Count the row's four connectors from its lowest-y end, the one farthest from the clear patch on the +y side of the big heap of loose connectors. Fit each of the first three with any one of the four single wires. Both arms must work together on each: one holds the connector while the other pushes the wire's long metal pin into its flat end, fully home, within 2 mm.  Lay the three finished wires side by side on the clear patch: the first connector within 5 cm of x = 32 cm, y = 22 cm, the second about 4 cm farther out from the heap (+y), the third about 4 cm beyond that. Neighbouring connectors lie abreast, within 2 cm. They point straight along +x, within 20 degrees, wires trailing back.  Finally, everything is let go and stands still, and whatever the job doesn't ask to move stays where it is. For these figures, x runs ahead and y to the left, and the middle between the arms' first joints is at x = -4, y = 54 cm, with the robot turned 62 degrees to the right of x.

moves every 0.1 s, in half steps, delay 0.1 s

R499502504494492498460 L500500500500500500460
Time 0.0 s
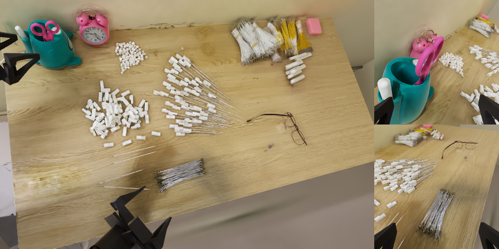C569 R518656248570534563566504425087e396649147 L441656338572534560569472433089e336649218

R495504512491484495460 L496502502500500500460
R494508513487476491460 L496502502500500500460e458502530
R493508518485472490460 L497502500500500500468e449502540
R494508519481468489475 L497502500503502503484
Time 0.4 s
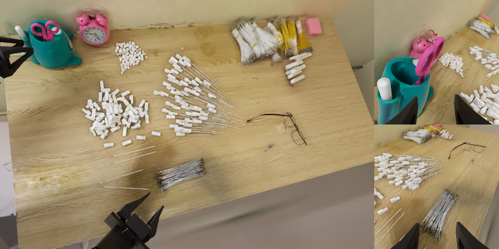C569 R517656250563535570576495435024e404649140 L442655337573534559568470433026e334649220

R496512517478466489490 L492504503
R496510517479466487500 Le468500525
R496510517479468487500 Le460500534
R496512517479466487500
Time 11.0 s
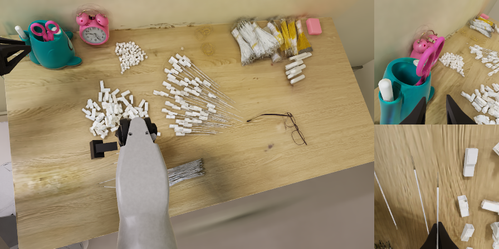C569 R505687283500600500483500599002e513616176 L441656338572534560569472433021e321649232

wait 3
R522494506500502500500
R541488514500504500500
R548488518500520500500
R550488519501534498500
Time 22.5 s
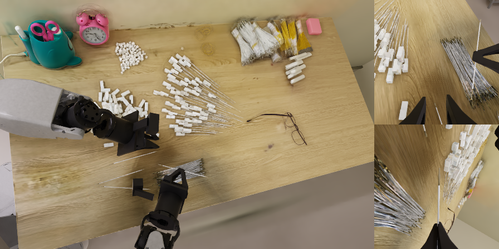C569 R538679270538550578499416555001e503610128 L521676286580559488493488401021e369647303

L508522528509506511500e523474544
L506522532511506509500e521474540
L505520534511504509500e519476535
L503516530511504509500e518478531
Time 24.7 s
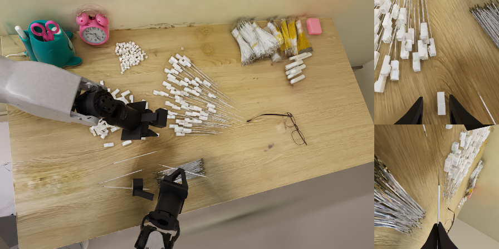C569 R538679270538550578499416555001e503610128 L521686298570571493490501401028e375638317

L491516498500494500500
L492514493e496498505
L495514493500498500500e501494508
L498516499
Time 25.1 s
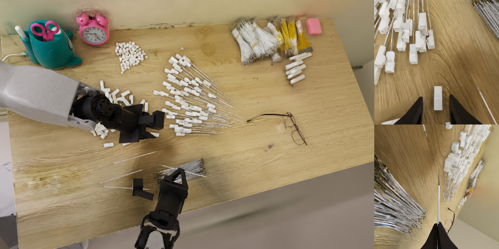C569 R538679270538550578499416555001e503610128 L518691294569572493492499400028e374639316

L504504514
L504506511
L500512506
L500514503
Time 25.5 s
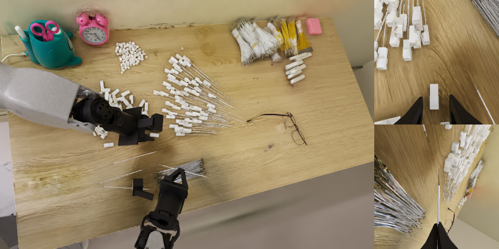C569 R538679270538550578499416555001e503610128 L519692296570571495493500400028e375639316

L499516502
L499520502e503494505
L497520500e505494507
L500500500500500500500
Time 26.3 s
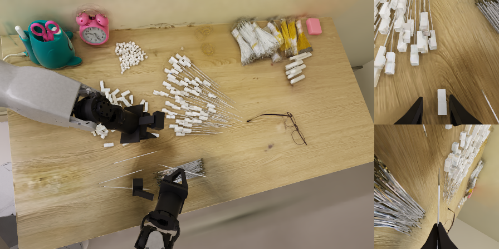C569 R538679270538550578499416555001e503610128 L521691297572570496493501400028e375638317

L500500500500500500473
L498500499500500500473
L497502500500500500487
L498502499500500500493
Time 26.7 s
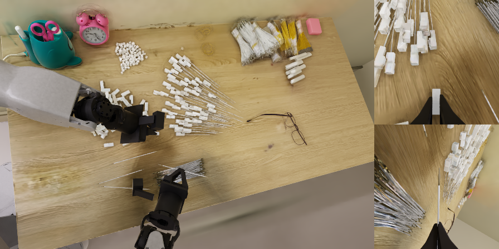C569 R538679270538550578499416555001e503610128 L521691297572570496493501400008e375638317

L498500499500500500493
L500500497500500500493
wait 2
L495486493500504497493
L489470485500506494493
R493502502 L476476466499514489493
R486506504 L463494452498520485493
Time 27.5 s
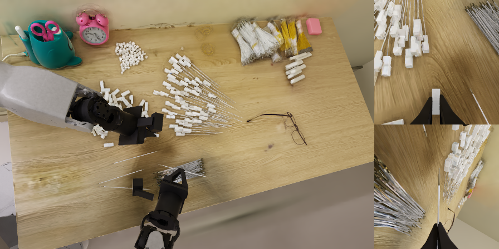C569 R538679270538550578499416555001e503611128 L520687294574567493490501401008e373638318

R486506504 L461510456498518487493
R483506507 L465512464498514490493
R479508506 L475502471499512489493
R479508506 L480496474499510489493
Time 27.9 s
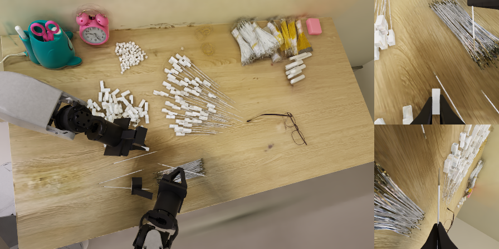C569 R536679270539550577499416555001e502611128 L512688283578560481476500403008e366637320

R479508506 L488494487500506494493
R479510506 L492494491
R482508506 L498492496
R483506504 L498492493
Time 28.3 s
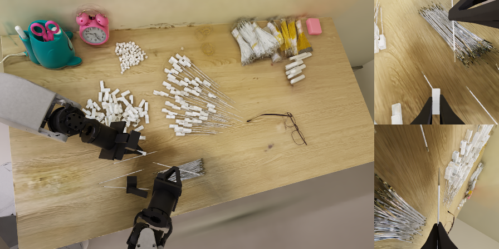C569 R533681271538550577499416555001e502613129 L511686281579557479474501403008e364637320

R486502504 L497492492
R486502504 L495490490
R483504504 L495490490
R482506506 L495490493
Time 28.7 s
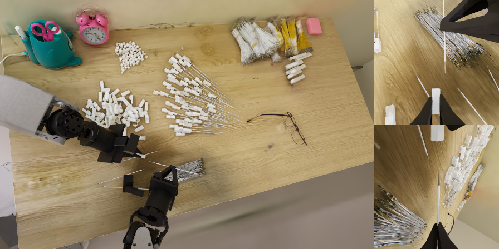C569 R531681272539550577499416555001e501613129 L510685279579557479473501404008e363637320

R483504504 L495490493
R489502504 L495494496
R493502502 L497498500
R496502502
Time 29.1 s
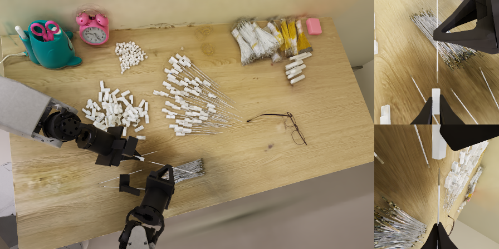C569 R530681272538550578499416555001e501614129 L509684277579557478473501404008e363638320

L502500504
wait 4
R497502500 L500498500
R494502500 L498496496
R494500500 L497496497
L500496497
hold
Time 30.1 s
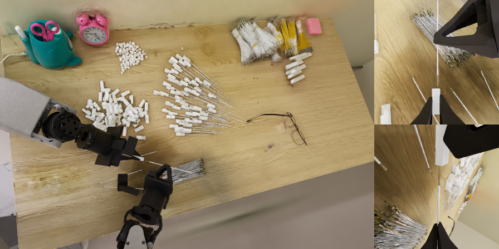C569 R528682273538550577499416555001e501614129 L509683277579557479474501404008e363638320

hold
hold
hold
L498500499
L498500496
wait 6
R499500502
R496502502
R493502502
R493502502
R487504502
R485506502
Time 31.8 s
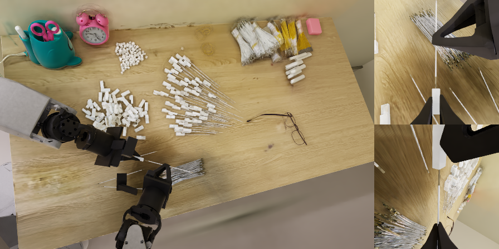C569 R528682273539550577499416555001e501615130 L509683277579557479474501404008e362638320

R486504504
R485504502
R485504502
R487504502
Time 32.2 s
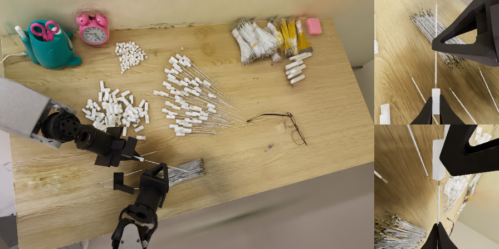C569 R526682273539550577498416555001e500615130 L509683277579557479474501404008e362638320

R486506504
R486504504
R487504502
R485504502
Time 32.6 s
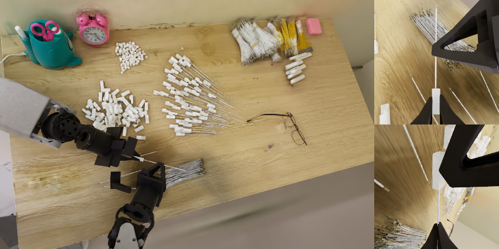C569 R524682274539550578499416555001e500616130 L509683277579557479474501404008e362638320

R485506502
R487504502
R483506504
R480504504
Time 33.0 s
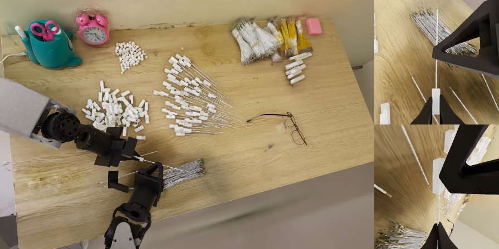C569 R523683274540550577499416555001e500617131 L509683277579558479474501403008e362638320

R483504504
R482504506
R476506506
R476506506
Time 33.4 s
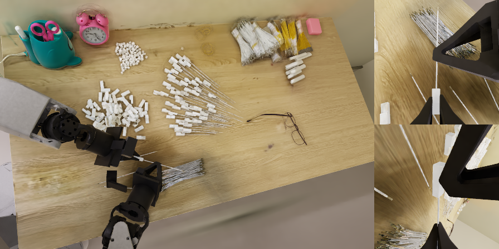C569 R522683274541550577499416555001e499617131 L509684277579558479474501403008e362638320

R479504506
R480504504
R482504506
R482504506
R500500500500500500500
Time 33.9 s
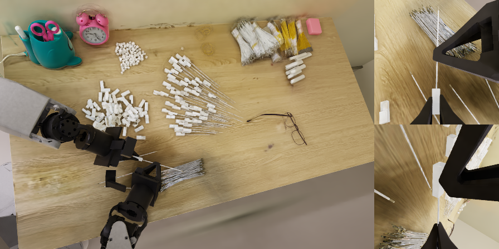C569 R522684274541550576499417555000e499617131 L508684277579558479474501404008e362638320

R500500500
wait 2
R499498502500500500514
R499498502500500500514
R499498502500500500511
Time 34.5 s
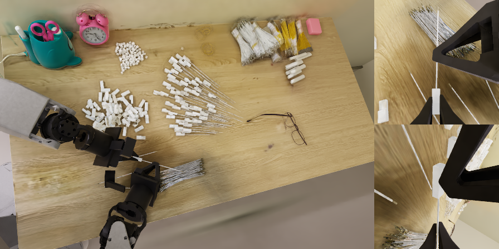C569 R519684275539551577499417555011e499618131 L508684277579558479474501404008e362638320

R514500496 L499504502
R518500494 L497504503
R511500496 L497502503
R503490481
R500478466
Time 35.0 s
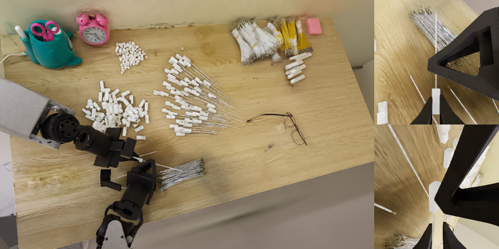C569 R519683275539551577499417555011e499616130 L508684277579558479474501404008e362638320

R511472451
R522468447
R520482465
R510494485
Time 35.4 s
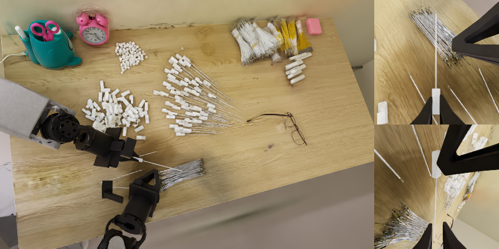C569 R521678267540550577499417556011e500612125 L508684277579558479474501404008e362638320

hold
R496500505
hold
hold
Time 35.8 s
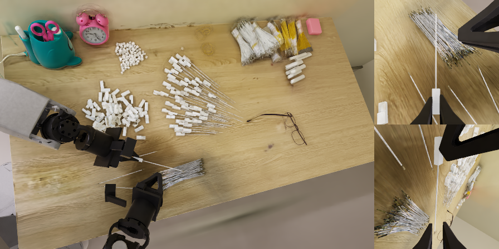C569 R522678266540550576498417556011e500610123 L508684277579557479474501403008e362638320

hold
L501498498e501502498
L503492500498500496493e498504496
L506482500497502492493e494506492
L508472499496504486493e489510488
L507470495495506485493e485514481
L503466497494508482493e480516477
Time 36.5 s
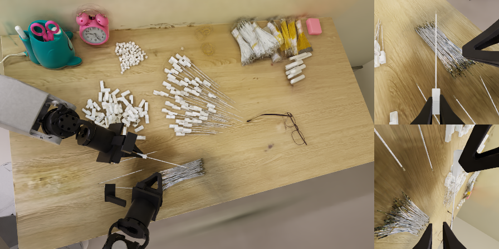C569 R522678266540550576498417556011e500610123 L511678279583550476472501404008e360639318

L503458500497508479493e477518475
L499454502498510477493e474518472
L493454502498512475493e471520469
L485456508501512474493e466520465
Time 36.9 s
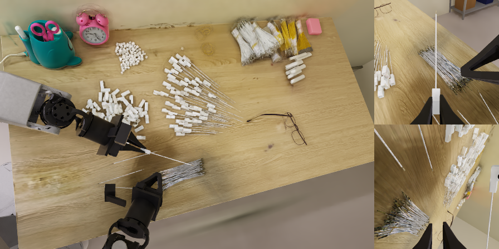C569 R522678266540550576498417556011e500610123 L512667281589534470466506406008e355642313

L477462512505514476493e462520464
L468466512508514475493e459518462
L460472516511516478493e458518460
L450484518514516481493e456516459
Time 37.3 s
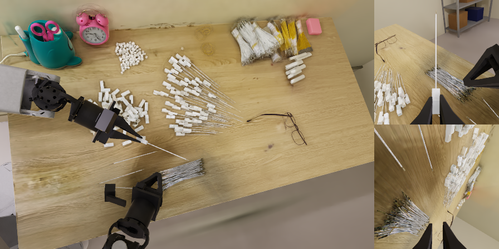C569 R522678266540550576498417556011e500610123 L506658286590520462458520412008e348645307

L443494520519516482493e453514459
L435506520523518486493e452512458
L428518522525518490493e452510458
L424526524527516494493e452508458
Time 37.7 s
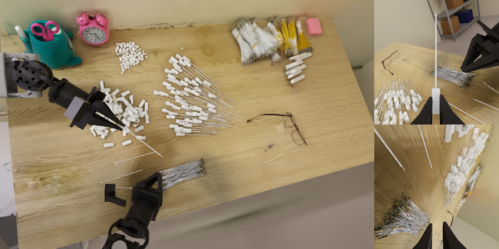C569 R522678266540550576498417556011e500610123 L494656293587517454451540423008e339648300

L420536525528516498493e453506459
L415544524529516504493e453504459
L413550527529516506493e456502462
L413554527527516508493e456500465
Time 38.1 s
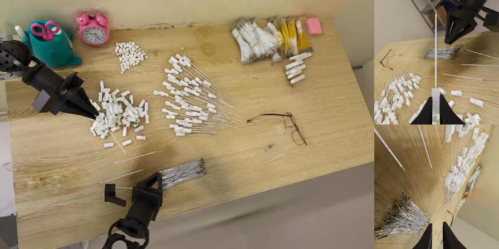C569 R522678266540550576498417556011e500610123 L477663300581529449442555440008e331648293

L413556527528514511493e458498466
L414554529526512512493e459498467
L417550526524510513493e464498471
L425546522521510513493e470496474
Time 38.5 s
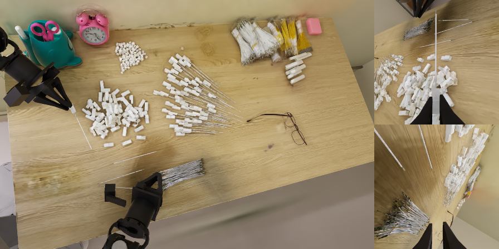C569 R522678266540550576498417556011e500610123 L460674308573546450433561457008e323648288

L433540519518510513493e474496478
L447532515514506512493e480498483
L461522511509504508493e485498487
L476514503505504504493e492500491
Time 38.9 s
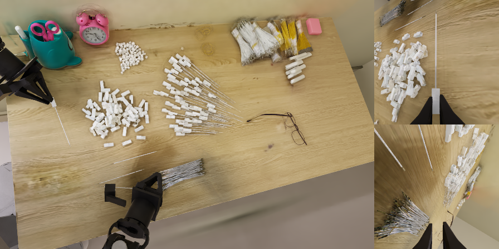C569 R522678266540550576498417556011e500610123 L449680313567557452426559467008e319647285

L491506498e497500495
L500502497
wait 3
R494502500493496502500 L502518504
R489502501486494504500 L505534510
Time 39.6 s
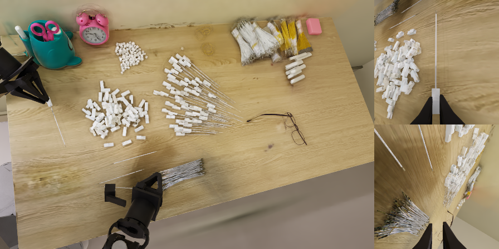C569 R521679265539553575499418557011e501610124 L448681313566557451426559469008e319647284

R483498504479490503500 L505538512
R481490507475486505500 L506532511
R479490509471484506500 L506520508
R479490509469484505500 L505516504
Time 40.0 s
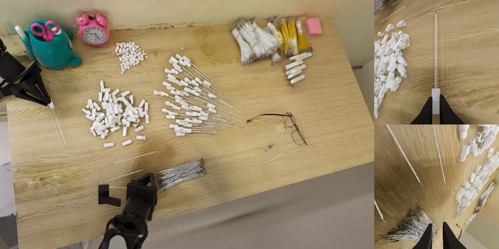C569 R516681265529569566498431572011e504609126 L448688314565558451425558469008e320648283

R480492511469482505500 L503510500
R475492513469482505500 L503504500
R474490515471484506500 L504500501500498500515
R474490515471484506500 L503500503500498500515
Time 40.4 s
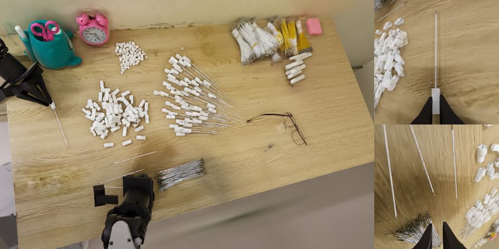C569 R511681265519585550491451587011e508608133 L448690314565558451425558469009e321648283

R473494513471482506500 L502498501500500500513e495494512
R474494515471484506500 Le493494515
R475496513468484506500 L500486503
R477496514469484505500 L500470506
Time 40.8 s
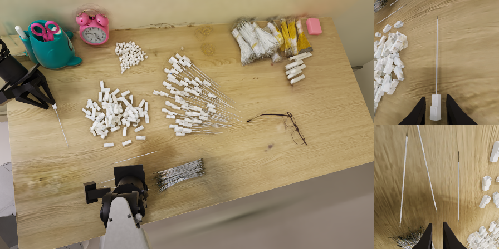C569 R505681265509595529483472595011e511610143 L448690314565558451425558468022e320648284

R476494516471484506500 L501454496
R475496513469484508500 L502444489
R478502513473486506500e501520559 L500448484
R483504514480488504500e498518548 L500456484
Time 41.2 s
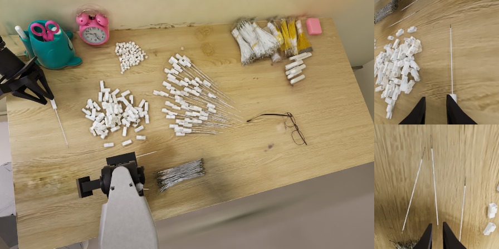C569 R500681266502600508473493596011e513612154 L450679313566557452426559468022e320647286

R485506508489494504500 L499474486
R493512502494496500500 L497492492
R496518499494498500500 L495502493
R500524497 L495504496
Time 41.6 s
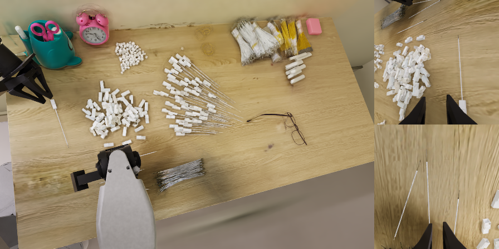C569 R497683267500600502470498595011e512615160 L450675312566557452426559469022e319647286

R498520499 L495504496
R496516502 L497504497
R498516499 L495504496
R498518499 L497502497
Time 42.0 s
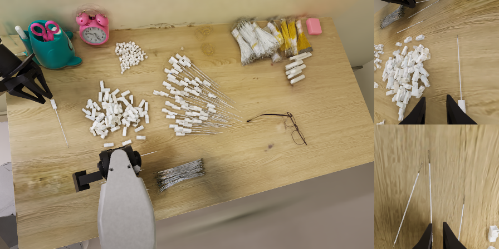C569 R497686267500600501470499595011e512616160 L450675312566557452426559469022e319647286

R497518497
R498514499e505496504
R498508499e505494504
hold
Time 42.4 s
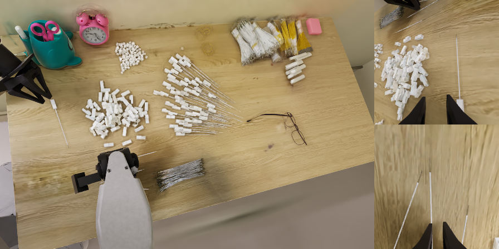C569 R495690266499600500469499595011e511616160 L450675312566558452426559469022e318647286

R509496505
R509496502
R506498502
R504498501
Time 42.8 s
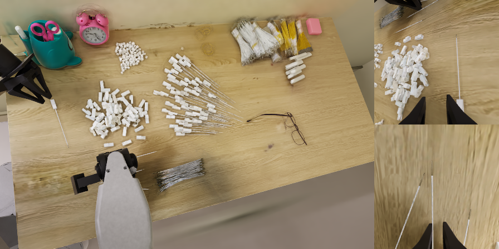C569 R495690266499600500469500595011e512616161 L450675312566558452426559469022e318647286

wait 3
R501504498500500500507
R502510494500500500507
R501510493498500499505
R501512490
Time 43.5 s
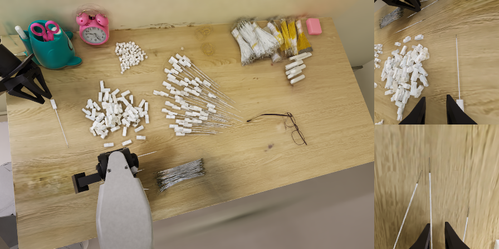C569 R496690267500600501469499595015e512616161 L450675312566558451426559469022e318647286

R502514491
R501512493
R499516492
R498518493
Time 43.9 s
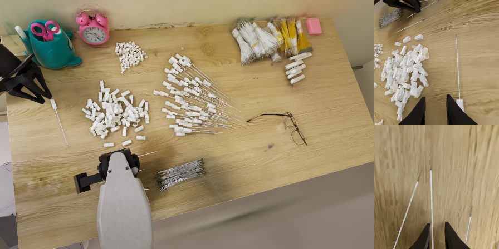C569 R497691267500600501470499595015e512616160 L450675312566558451426559469022e318647286

R498516493
R497516495
R497516497
R500500500
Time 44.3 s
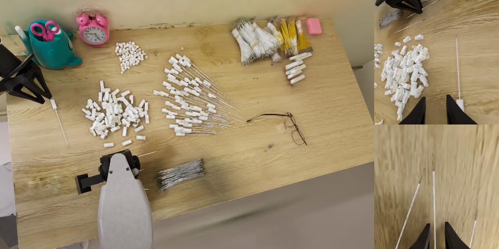C569 R497693266500600501470499595016e511616160 L450675312566558451426559469022e318647286

R500500500
hold
R498504499
R500510497
R498516499
R500514500500500500489
R501512498501500498489
R499512502503500500494
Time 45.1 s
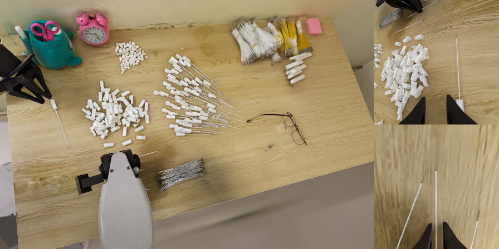C569 R498693265501600498469502595003e511616161 L450675312566558451426559469022e318647286

R496512507506500500500
R495512509
R498512509
R498512509
R496512510
R495512509
R495512509
R499500510
R501488508
R502478513506506500500
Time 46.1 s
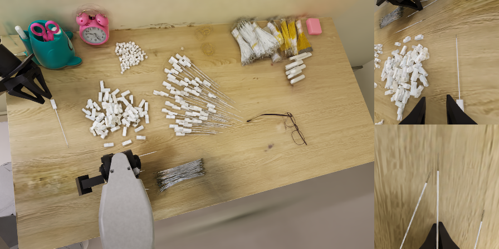C569 R498693266500600500470500595003e511616160 L450675312566558451426559469022e318647286

R506472505502510501500
R506470508500512500500
R511472509500516500500
R505486504500510500500
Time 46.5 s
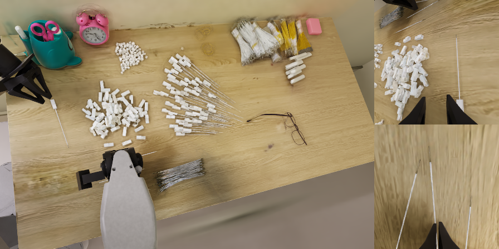C569 R499689267500600500477500597003e512616161 L450675312566558451426559469022e318647286

R498496499
hold
R496500499
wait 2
R494504495499496502516
